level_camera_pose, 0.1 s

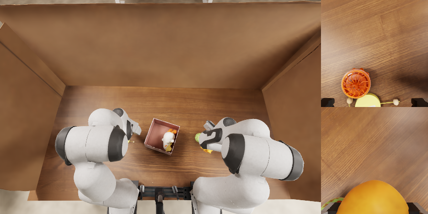R 345 1120 295, 0 100 0, 66 0 -76, 58. L -231 1129 349, 3 100 -2, 94 -3 -34, 78. Camera 1223, -1 91 42, 100 1 0
R586780324500600500566500424058 L442782337503600498594497466078

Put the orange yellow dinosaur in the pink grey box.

R586779323500600500565500424018 L440783338502600498594498466078
